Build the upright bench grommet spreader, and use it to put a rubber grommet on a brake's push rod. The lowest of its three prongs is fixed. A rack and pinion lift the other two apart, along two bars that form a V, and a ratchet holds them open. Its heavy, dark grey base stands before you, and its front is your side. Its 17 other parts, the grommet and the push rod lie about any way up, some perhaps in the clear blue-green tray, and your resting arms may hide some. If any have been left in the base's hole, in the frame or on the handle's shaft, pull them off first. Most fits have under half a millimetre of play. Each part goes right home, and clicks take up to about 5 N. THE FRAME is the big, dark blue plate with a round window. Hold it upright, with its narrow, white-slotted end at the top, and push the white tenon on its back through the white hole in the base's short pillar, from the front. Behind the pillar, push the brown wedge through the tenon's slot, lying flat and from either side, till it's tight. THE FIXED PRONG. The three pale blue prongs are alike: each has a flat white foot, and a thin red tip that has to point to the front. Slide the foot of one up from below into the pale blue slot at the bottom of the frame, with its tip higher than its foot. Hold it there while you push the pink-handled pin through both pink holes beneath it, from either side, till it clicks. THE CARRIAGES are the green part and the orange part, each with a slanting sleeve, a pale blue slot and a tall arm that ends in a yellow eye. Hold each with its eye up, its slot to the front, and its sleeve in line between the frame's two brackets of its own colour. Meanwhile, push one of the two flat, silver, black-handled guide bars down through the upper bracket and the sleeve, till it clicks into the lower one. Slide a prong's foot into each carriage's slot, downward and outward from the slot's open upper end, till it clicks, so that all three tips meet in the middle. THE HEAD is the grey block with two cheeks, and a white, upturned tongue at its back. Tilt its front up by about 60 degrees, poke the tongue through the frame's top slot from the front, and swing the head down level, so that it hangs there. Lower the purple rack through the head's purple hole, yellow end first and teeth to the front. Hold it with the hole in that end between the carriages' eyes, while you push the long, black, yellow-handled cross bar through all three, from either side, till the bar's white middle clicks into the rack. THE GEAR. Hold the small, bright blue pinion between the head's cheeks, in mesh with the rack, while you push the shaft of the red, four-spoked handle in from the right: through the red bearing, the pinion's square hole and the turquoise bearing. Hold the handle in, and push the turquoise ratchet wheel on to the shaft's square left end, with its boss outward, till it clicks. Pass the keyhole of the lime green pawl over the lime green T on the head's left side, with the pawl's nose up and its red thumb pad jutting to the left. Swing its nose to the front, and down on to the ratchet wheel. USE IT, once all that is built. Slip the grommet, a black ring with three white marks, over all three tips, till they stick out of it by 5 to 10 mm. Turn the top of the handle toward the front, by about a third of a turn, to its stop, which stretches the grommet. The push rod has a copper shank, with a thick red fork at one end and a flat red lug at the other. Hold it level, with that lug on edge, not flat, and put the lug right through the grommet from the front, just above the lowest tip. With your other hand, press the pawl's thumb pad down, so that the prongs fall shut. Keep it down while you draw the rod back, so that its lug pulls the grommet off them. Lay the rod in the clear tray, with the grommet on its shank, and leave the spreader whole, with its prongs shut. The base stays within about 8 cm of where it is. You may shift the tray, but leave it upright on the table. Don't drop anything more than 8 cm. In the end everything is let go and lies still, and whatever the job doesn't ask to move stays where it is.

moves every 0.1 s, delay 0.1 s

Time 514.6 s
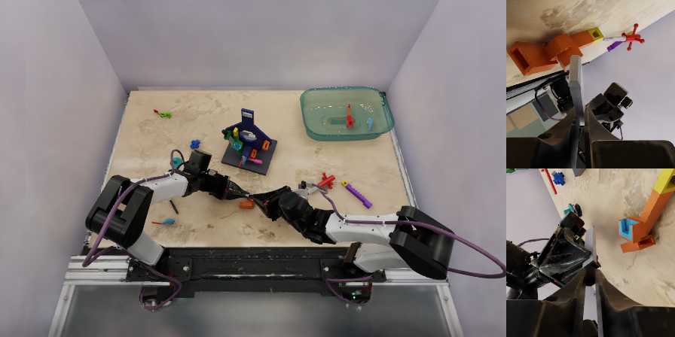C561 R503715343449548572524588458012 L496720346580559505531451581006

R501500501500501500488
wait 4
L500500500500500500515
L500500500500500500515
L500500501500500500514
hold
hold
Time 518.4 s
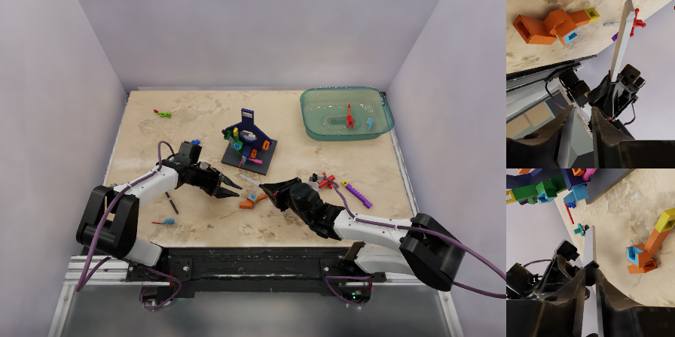C561 R513712351457546577522589459013 L490711344579561502540446574020

R543512515501506488490 L510514480505516512500
R542511516501507489490 L509517482506516512500
R542509517501508490490 L509517483507517513500
R535508514501507492490 L506517486506515512500
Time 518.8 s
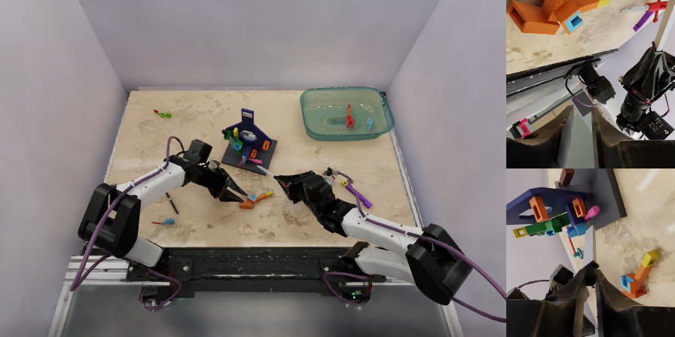C561 R526711359468547582524588459013 L494711339575566493554444563020

R535506514502508492490 L505515488506514512500
R536504515502509493490 L504515489506514512500
R541502519502511493490 L504515489506514512500
R532501513502508494490 L503515490505511510500
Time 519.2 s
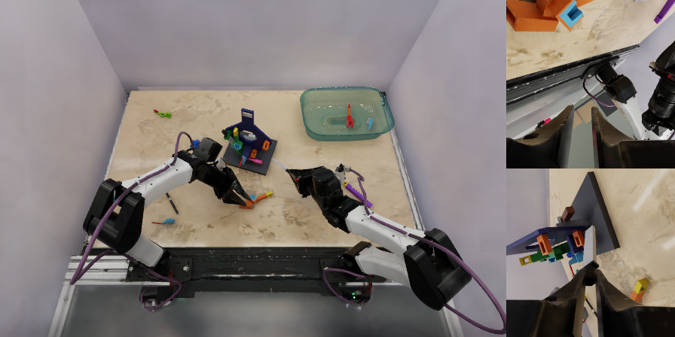C561 R537712365480548586524587457013 L497712336569571488566444550020

R531499513502508495490 L502515491505511510507
R532497514503509495490 L502514492505512510507
R540495519503513495490 L504513493507514511505
R531494515503510496490 L503512494505511509500
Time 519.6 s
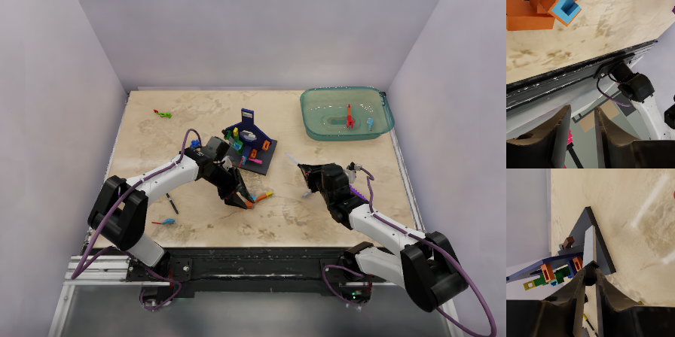C561 R547712370491548587522586455013 L499712334564575485574445539026

R531492516503510496490 L502513494506512510500
R535492517503512495490 L501513494507514511500
R537493518503513495490 L503513496507514511500
R527495512503509495490 L504512496509517511508
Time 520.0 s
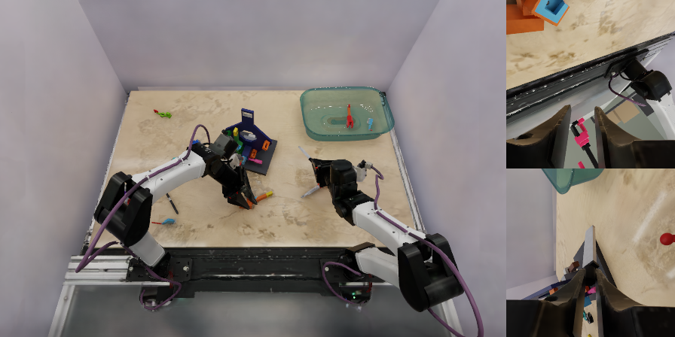C561 R557711374502547588519587454013 L501712334559579483580445526026

R514496507503505496490 L504512497510519512508
R507496504503502497490 L504511500511522513509
R506495504503502497490 L505511502512524514500
R506495504503502497490 L503511504512524514507
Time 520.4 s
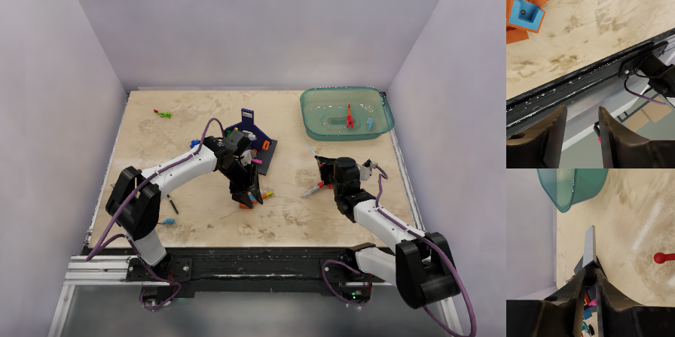C561 R560711376506547588518586453013 L505711334552583481585448505036

R505495504503502498490 L500512504512524515505
R505495503503502498490 L499512505512525515500
R504496503502502499490 L498512506512525515500
R503498502 L498512508512526515500
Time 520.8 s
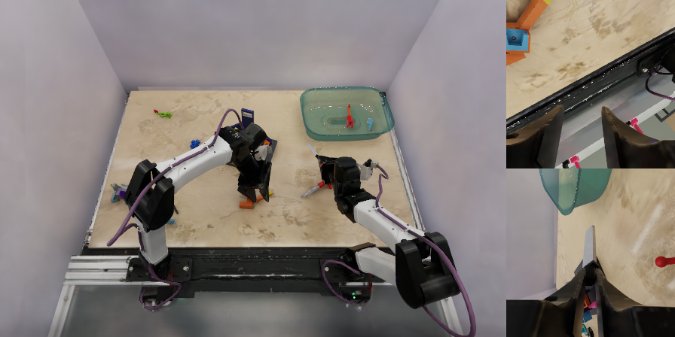C561 R561710376508545589519587454013 L509710338542589481587455480041

L497513508512526515500
L496513510512526516500
L495513510511526516500
L494514510511526516500
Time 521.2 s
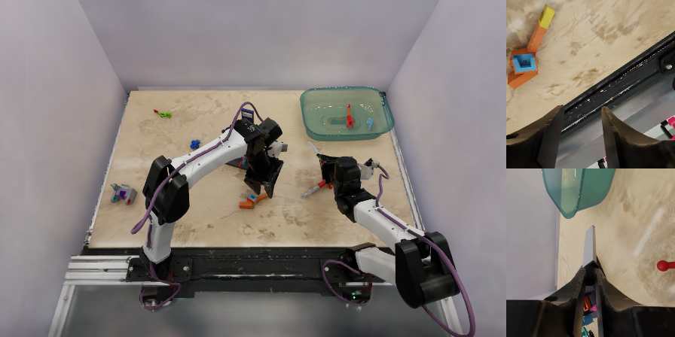C561 R562710377509545589519587455013 L512709342532593484582465455041

L493514510510526516500
L491516510510527517500
L491516510509527517500
L489521509508527518500
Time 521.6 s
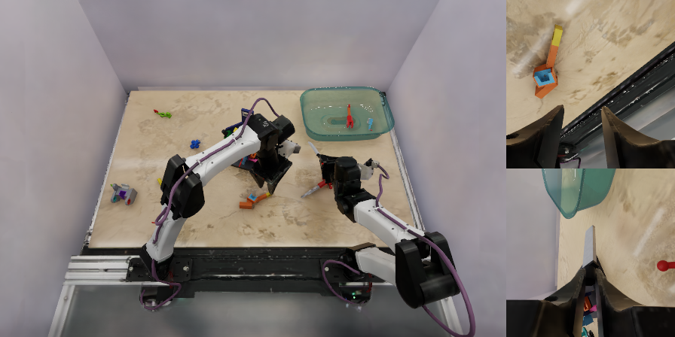C561 R562710377509545589519587455013 L513710347521597488571476433041

L487525507507527519500
L486529503505521517500
L487529500504515514500
L489526498503509511500
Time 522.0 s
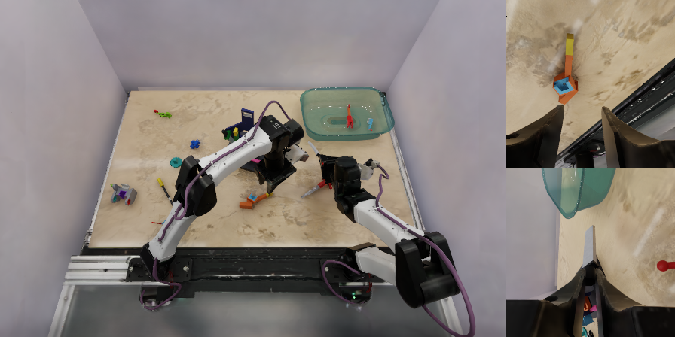C561 R562710377509545589519587455013 L513714349510599490556486418041

L490525498502506509500
L493523498502505508500
L495522499502504506500
L496521499502504506500
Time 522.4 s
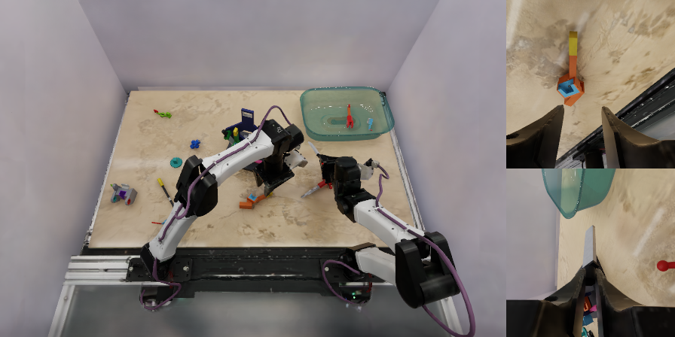C561 R562710377509545589519587455013 L511718349506599490552488416041

L496522498502503506500
L496519498502503506500
L496517498502502506500
L496514497502502506500
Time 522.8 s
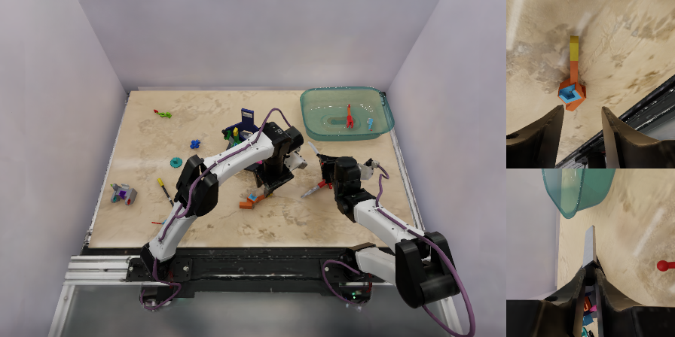C561 R562710377509545589519587455013 L511721349505599490551488415041

L496513497502502506500
L495513496502502506500
L495513496502502506500
L495511496501502506500
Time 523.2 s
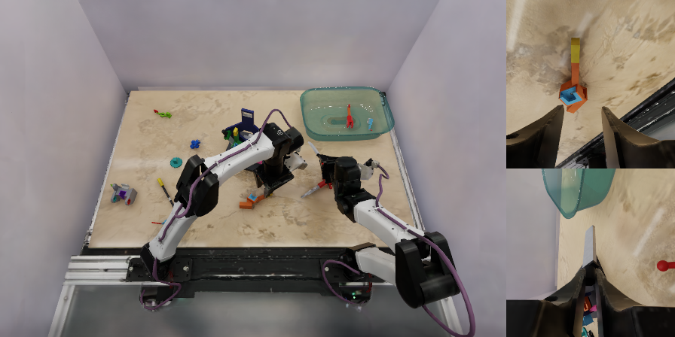C561 R562710377509545589519587455013 L511722349504599490551490415041

L498506499501501503500
L499503501
L498503502
L498503501
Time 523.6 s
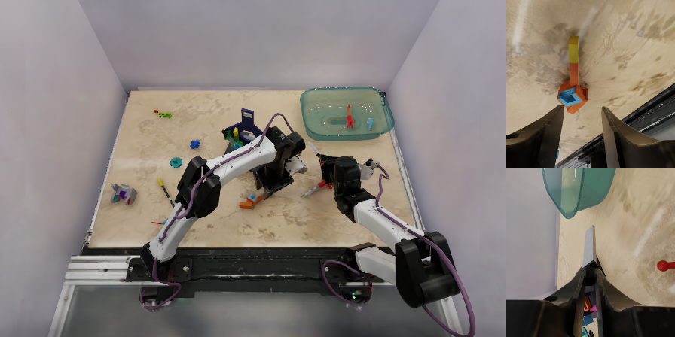C561 R562710377509545589519587455013 L510723348501600492550493413041

L499503500
L499503500
hold
hold
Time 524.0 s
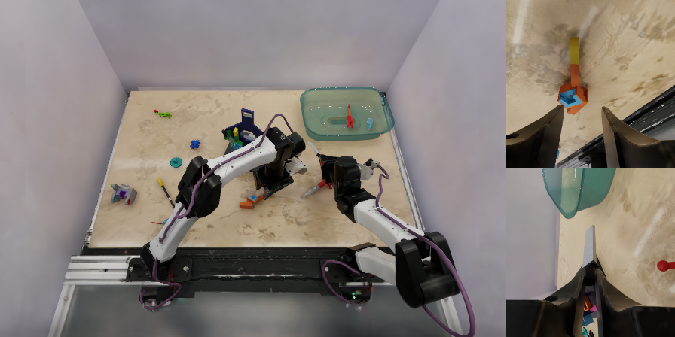C561 R562710377509545589519587455013 L510724348500600492550493413041

hold
hold
L499507502500501500500
L499514503500503500500
L499521505501505500492
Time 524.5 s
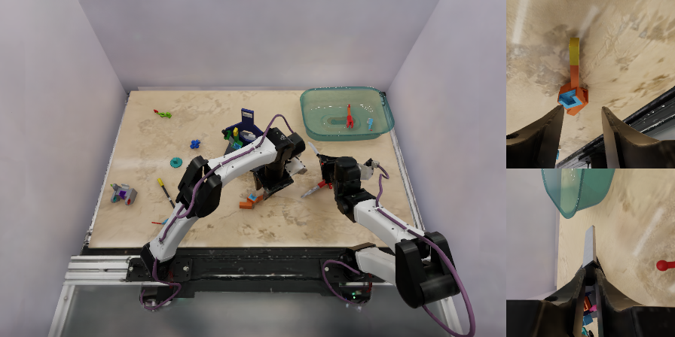C561 R562710377509545589519587454013 L510725348500600491549493413041

L500523506501505500492
L501518507501505499494
L501515507502503499500
L501512507502502499500
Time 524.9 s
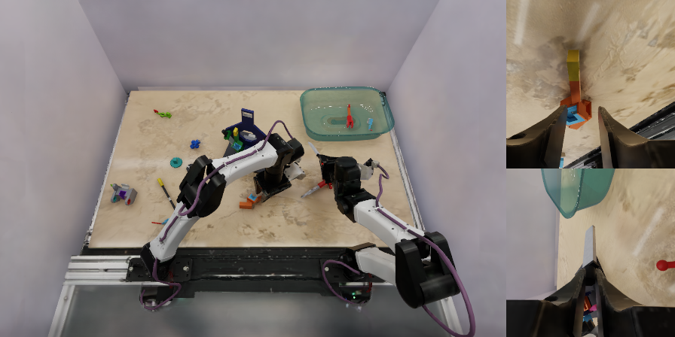C561 R562710377509545589519587454013 L509732348498600490546492411034

L500511506
L500510506
L499508505
L499508505
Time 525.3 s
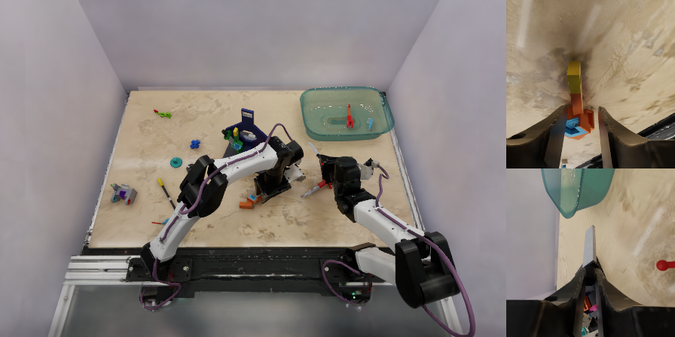C561 R562710377509545589519587454013 L509735349499600491544492411034

L499508505
L499509505
L498507504
L499504504
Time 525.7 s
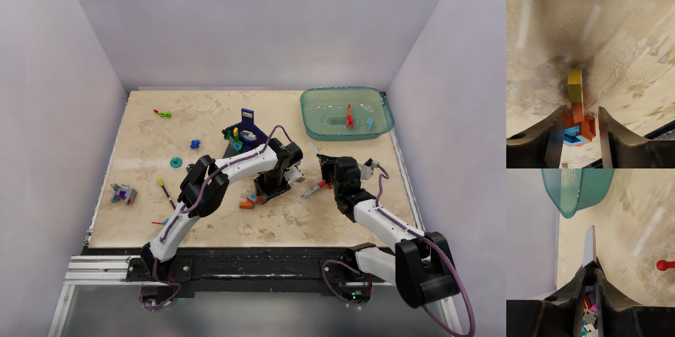C561 R562710377509545589519587454013 L509737349499600491544493411034

L499501504
L499500504
L498500504
L498500503
L498500503
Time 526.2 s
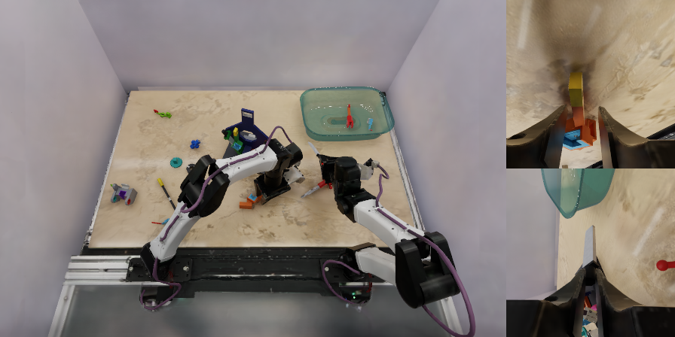C561 R562710377509545589519587454013 L509738349499600492544493411034

L499500502
hold
hold
hold
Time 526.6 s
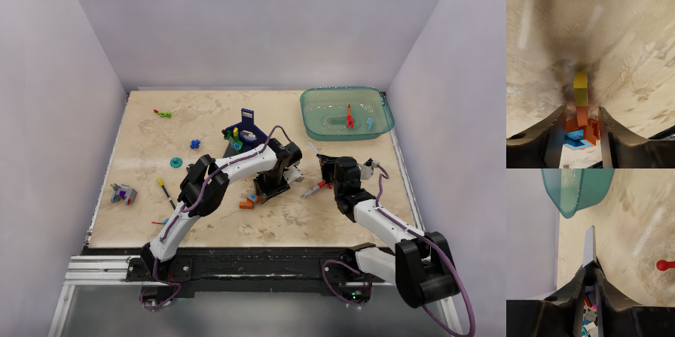C561 R562710377509545589519587454013 L509738350499600492544493411034

L500500500500500500466
L500500500500500500466
L500500500500500500479
L500500500500500500492
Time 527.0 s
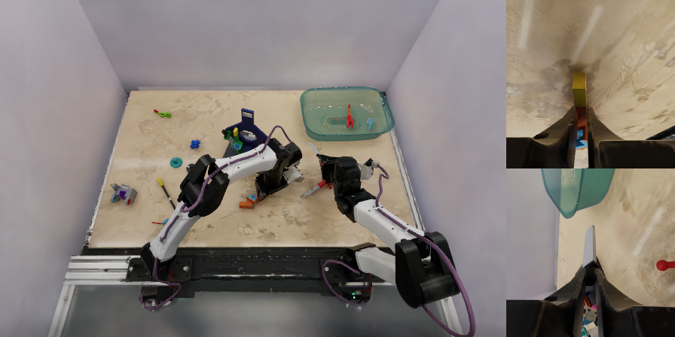C561 R562710377509545589519587454013 L509738350499600492544493411010

L500500500500500500492
L500500500500500500491
L500494500
L500489500
L500484500
L501479500
L502479501
L502482501
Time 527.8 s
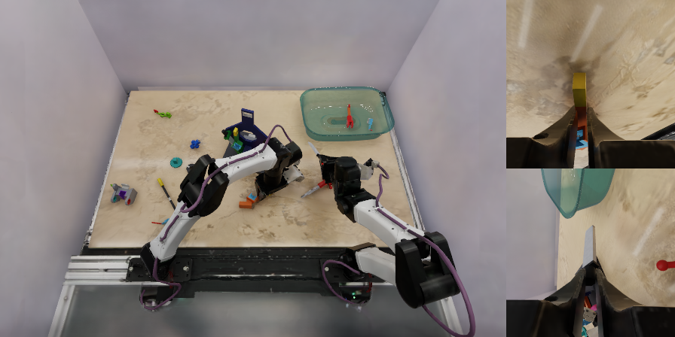C561 R562710377509545589519587454013 L509737350499600492544493411010

L501485500
L501487500
L502487501
L502488501
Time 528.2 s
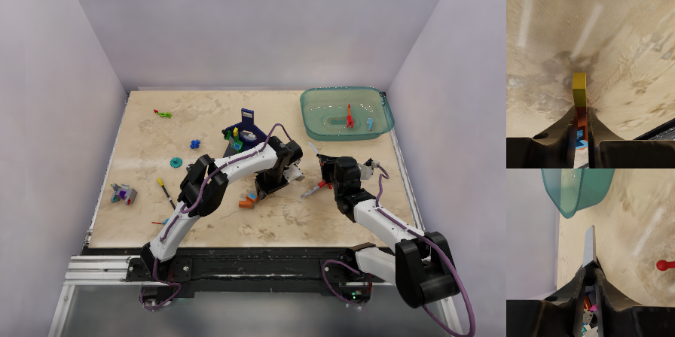C561 R562710377509545589519587454013 L509735350498600492544493411010

L502491501
L500494500
L500495500
L501495500
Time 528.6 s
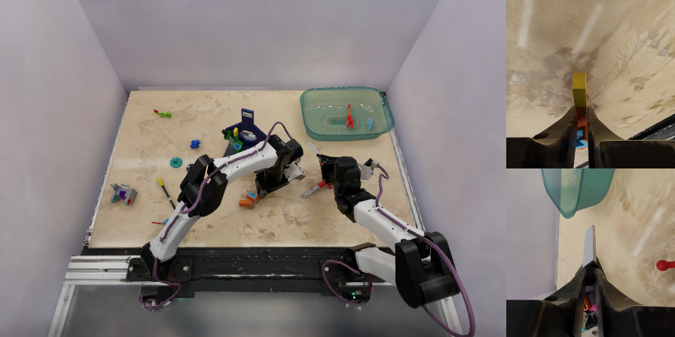C561 R562710377509545589519587454013 L509734350498600492544493411010

L502496501
L502496501
L502496501
L502496501
L502496501
L501498501
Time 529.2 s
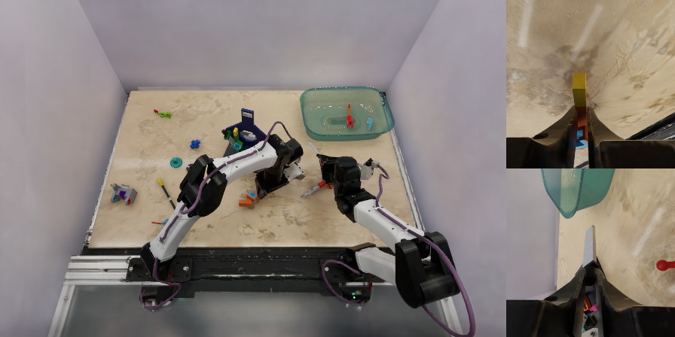C561 R562710377509545589519587454013 L509733350499600492544493411010

hold
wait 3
L502488501501500499491
L503475502502500498491
L511464509507500493491
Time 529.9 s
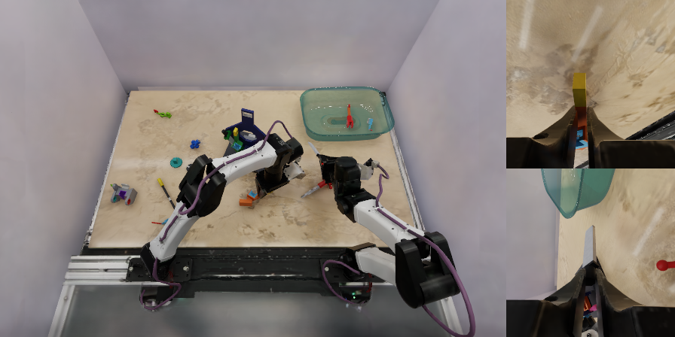C561 R562710377509545589519587454013 L510732350500600493544494411010

L516459514511500489491
L513469512510500491491
L517472515512500488491
L523475518514500486491
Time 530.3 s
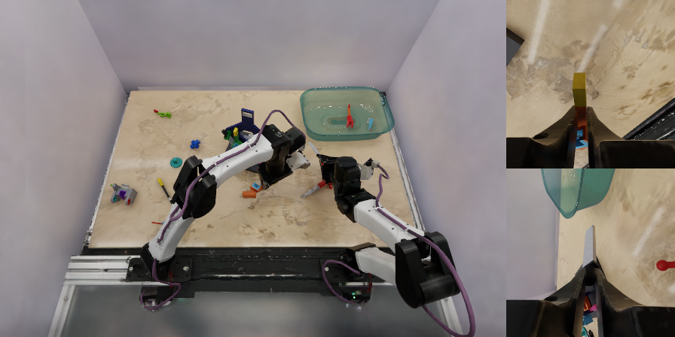C561 R562710377509545589519587454013 L513720354509600502544497410010

L529473521518500483491
L532468523520500481491
L525479516515500486491
L525478515515500485491
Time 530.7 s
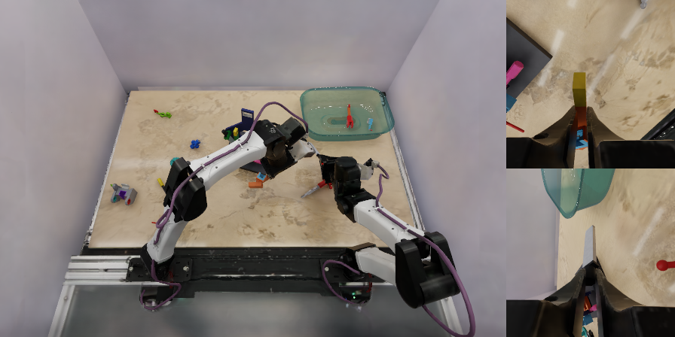C561 R562710377509545589519587454013 L518710360524595517545505411010

L525479515515500485491
L521486512512500488491
L522476514515499486491
L523468514517498483491
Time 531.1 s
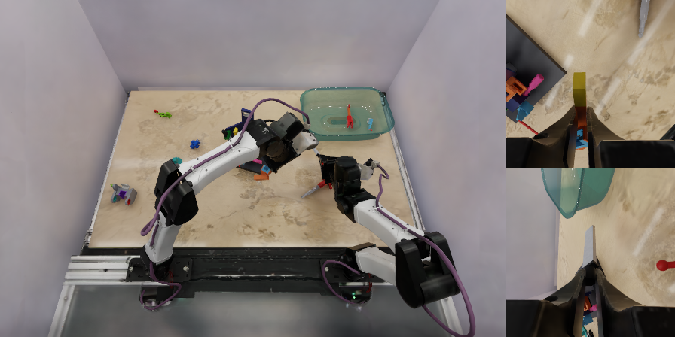C561 R562710377509545589519587454013 L522702363535589529546510412010

L520475511514498486491
R493493504499496498490 L519468511515498484491
R487486507498493496490 L518463512517497483491
R486485508498493496490 L515472510514497486491
